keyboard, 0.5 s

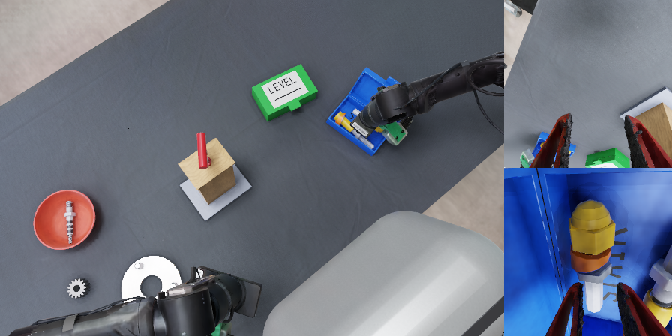R 284 887 389, 3 96 29, -65 24 -72, 22. L -24 706 -6, 23 96 18, -94 17 28, 42. Camera 919, 0 96 28, 100 0 0

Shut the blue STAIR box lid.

R> r59 s3 i1 j1 x22 L> x1
